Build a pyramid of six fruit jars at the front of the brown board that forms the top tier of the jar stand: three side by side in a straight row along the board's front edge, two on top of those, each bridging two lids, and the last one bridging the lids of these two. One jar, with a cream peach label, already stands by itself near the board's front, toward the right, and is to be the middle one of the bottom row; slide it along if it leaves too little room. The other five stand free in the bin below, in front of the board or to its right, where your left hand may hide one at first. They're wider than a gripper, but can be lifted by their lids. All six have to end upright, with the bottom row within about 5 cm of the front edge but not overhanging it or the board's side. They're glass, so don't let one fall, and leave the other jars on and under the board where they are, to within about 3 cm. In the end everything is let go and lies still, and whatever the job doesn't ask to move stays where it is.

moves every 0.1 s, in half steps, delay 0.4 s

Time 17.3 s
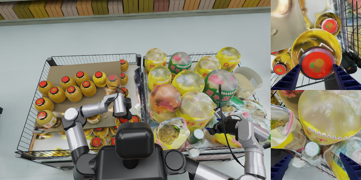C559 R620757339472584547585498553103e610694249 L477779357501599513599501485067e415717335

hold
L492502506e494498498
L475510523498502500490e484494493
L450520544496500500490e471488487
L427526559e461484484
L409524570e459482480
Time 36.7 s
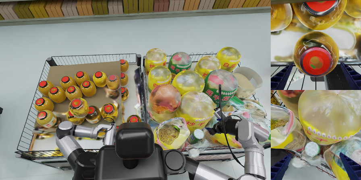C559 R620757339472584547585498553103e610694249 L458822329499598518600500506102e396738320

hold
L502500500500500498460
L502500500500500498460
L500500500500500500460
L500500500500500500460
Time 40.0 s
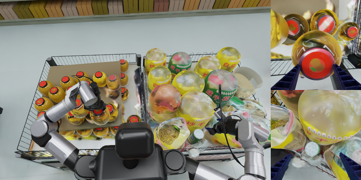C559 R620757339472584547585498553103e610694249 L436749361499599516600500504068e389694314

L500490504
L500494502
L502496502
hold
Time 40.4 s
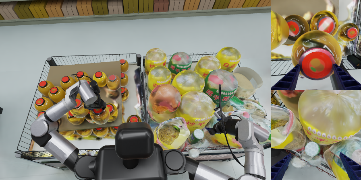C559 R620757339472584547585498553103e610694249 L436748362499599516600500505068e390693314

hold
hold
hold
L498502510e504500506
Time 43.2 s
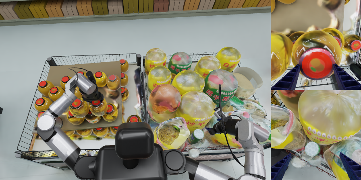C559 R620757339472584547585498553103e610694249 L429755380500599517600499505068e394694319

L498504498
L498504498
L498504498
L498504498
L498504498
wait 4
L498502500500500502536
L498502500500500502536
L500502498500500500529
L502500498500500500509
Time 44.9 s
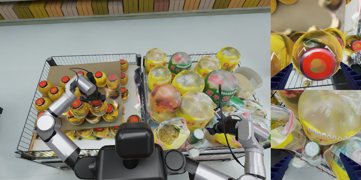C559 R620757339472584547585498553103e610694249 L429756380499598518600500506102e394693318

L512450501520500501500
L536442500524502501500
L558448497524502501500
L568452497524502501500
L570454495524502501500
L572456495524504503500
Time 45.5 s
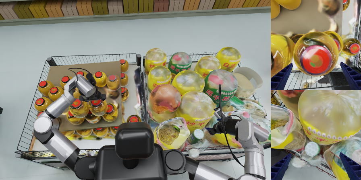C559 R620757339472584547585498553103e610694249 L431749380498596526600500507102e393691316

L570456495524504503500
L540474496514502501500
L512492497
hold
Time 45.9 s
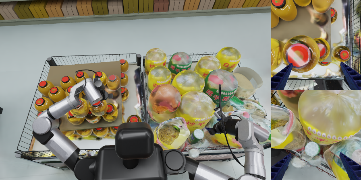C559 R620757339472584547585498553103e610694249 L444740379497590543600500507102e395687315

hold
hold
L506512506498502500500e504504506
L527546519496504500500e519512523
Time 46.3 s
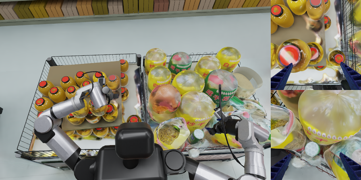C559 R620757339472584547585498553103e610694249 L451735379497586550600500506102e398684316

L553592532492508500500e536526544
L574636533488512501500e553540558
L585668526488516501500e565554563
L591692510486520503500e575568563
L592704488486524505500e581578556
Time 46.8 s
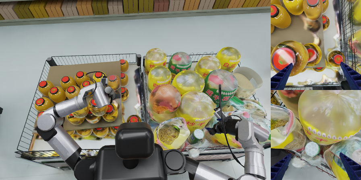C559 R620757339472584547585498553103e610694249 L456741382499587549600500503102e401686320

L587702466488528505500e580580544
L576684449488530503500e573578531
L561654441490526500500e563568519
L546616448492520500500e548554510
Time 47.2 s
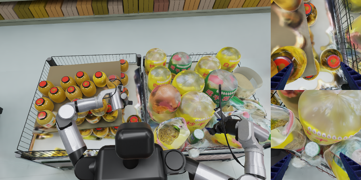C559 R620757339472584547585498553103e610694249 L476777386504591542599501489102e415698332

L526570465494514500500e530534505
L507526488e510512502
L500506500
hold
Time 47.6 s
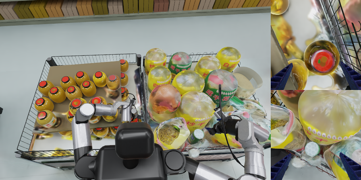C559 R620757339472584547585498553103e610694249 L491809377511593535595500470102e429711339

hold
hold
hold
L500518500e506508500
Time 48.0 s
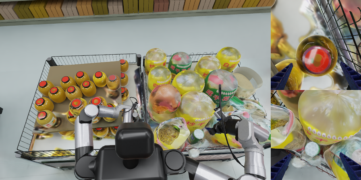C559 R620757339472584547585498553103e610694249 L494818373512594532593500464102e433716339

L500546500e514524501
L496552498e516530499
L496528498e508516500
L498506500
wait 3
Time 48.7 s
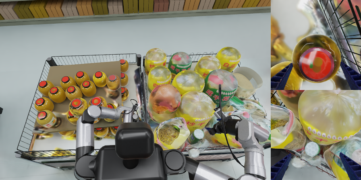C559 R620757339472584547585498553103e610694249 L494825373513594532593500464102e435719339

L500500500500500500460
L500500500500500500460
L500500500500500500460
L500500500500500500460
L500500500500500500460
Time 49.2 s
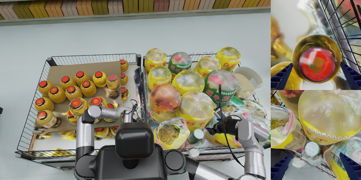C559 R620757339472584547585498553103e610694249 L494826373513594532593500464095e435719339

L500500500500500500460
L500500500500500500460
L500486500
L500472500
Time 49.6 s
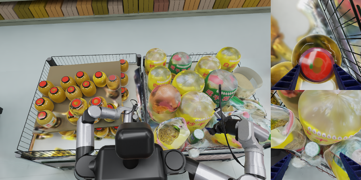C559 R620757339472584547585498553103e610694249 L494826373513594532593500464068e435719339

L502440506
L509414512e476464499
L513390513e474452495
L512382507
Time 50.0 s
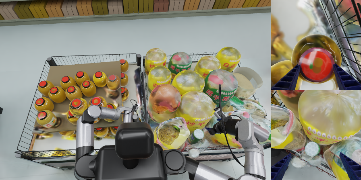C559 R620757339472584547585498553103e610694249 L493825372512594531593500464068e434718339

L503374512
L495374516
L485378519
L481378519
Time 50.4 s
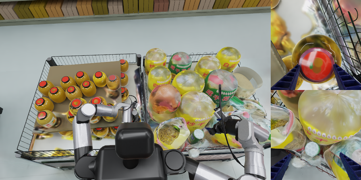C559 R620757339472584547585498553103e610694249 L492809371511595530594500465068e430710338

L475378521
L473380521
L473380521
L471378523
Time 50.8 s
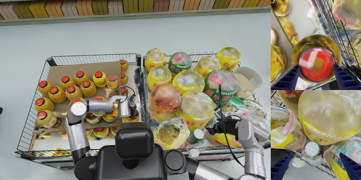C559 R620757339472584547585498553103e610694249 L488786373511595530593500464068e423697335

L471378523506498498490
L469380523506498498490e481480483
L465382522e481488485
L461386520504500494490
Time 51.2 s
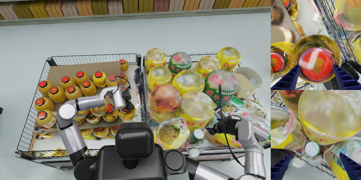C559 R620757339472584547585498553103e610694249 L482767375511595530593500464068e417688330

L447392518
L441392519
L431402517
L425408515
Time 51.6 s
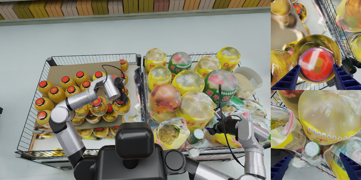C559 R620757339472584547585498553103e610694249 L472742378511595530593501464068e412683326

L431428513e487492487
L444442511e490496490
L474468505
L494482504
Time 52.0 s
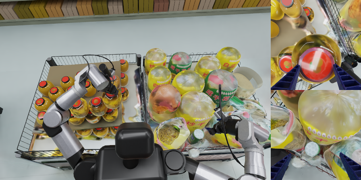C559 R620757339472584547585498553103e610694249 L458723381511595530593501464068e409679321

L506488502
L506488502
L506488502
L506488502
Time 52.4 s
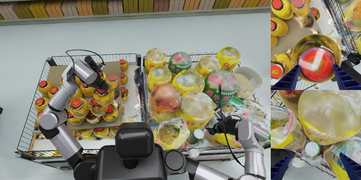C559 R620757339472584547585498553103e610694249 L447716382511594531594500465068e406678319

L504490502
L502494502
hold
hold
hold
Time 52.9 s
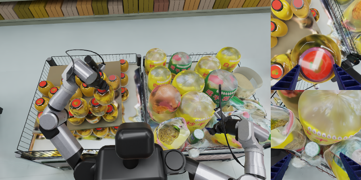C559 R620757339472584547585498553103e610694249 L448715382512594531593500464068e406678319

L478500501e490500492
L424506501e463502474
L364518496500498504490e434508453
L335528485e425514439
L353534477496496500490e433516441
L403528478e458512458
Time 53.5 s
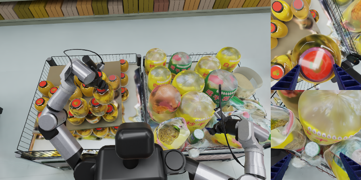C559 R620757339472584547585498553103e610694249 L445714383513594532593499463068e404678317

L463516490e483506483
L498506498
L504504500
L502504500
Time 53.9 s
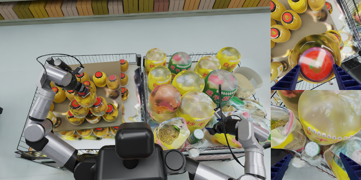C559 R620757339472584547585498553103e610694249 L415718380511594532594501465068e391680306

L502504500
L502504500
hold
hold
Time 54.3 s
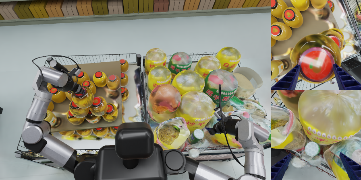C559 R620757339472584547585498553103e610694249 L412719379512594532594500465068e389681304

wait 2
L500504500
L500506500
L500508500
L498508498
L498508498
L498506500
L500506500
L500506500e494512502
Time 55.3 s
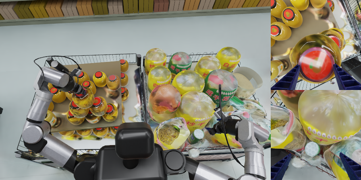C559 R620757339472584547585498553103e610694249 L413721379512594532594500465068e389681304

L498504500e494512504
hold
hold
hold
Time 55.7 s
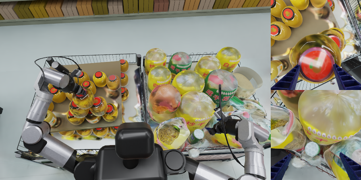C559 R620757339472584547585498553103e610694249 L412722379512594532594500465068e389681304

hold
L500502498500500500536
L500502498500500500536
L498504498500500500528
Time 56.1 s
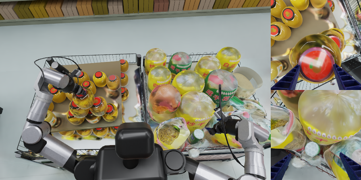C559 R620757339472584547585498553103e610694249 L412722379512594532594500465068e388683304

L498504498498500500508
hold
hold
hold
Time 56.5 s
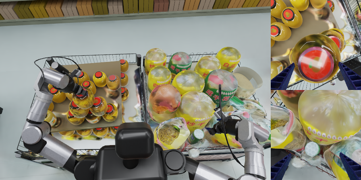C559 R620757339472584547585498553103e610694249 L412722379512594533594500465098e388683304

L495486484506500498500
L493470468512500495500
L488452447516500493500
L485446431516502495500
L481442425518502495500
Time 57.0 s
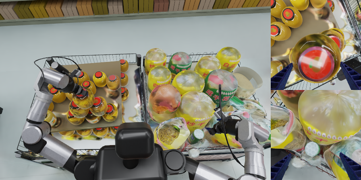C559 R620757339472584547585498553103e610694249 L412722378512594533594500465102e387683303

L483444425516502495500
L490466458510500498500
L500488490
hold
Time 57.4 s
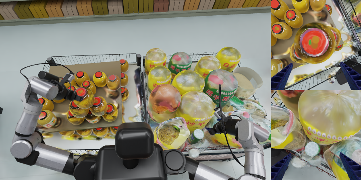C559 R620757339472584547585498553103e610694249 L409713366516589542594499465102e381683290

hold
hold
hold
hold
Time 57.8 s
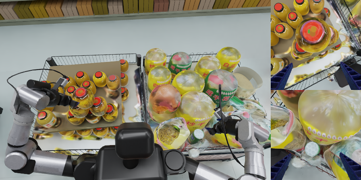C559 R620757339472584547585498553103e610694249 L407708359518587546593500464102e378685282

hold
hold
hold
hold
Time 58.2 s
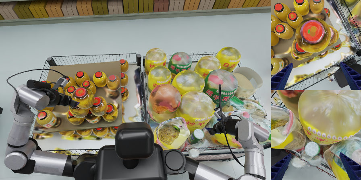C559 R620757339472584547585498553103e610694249 L407707359518587547593500464102e378685282

hold
hold
hold
hold
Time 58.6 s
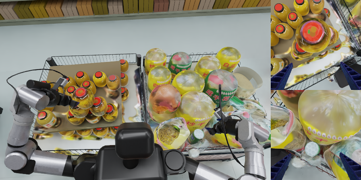C559 R620757339472584547585498553103e610694249 L407707359518587547593500464102e378685282

done
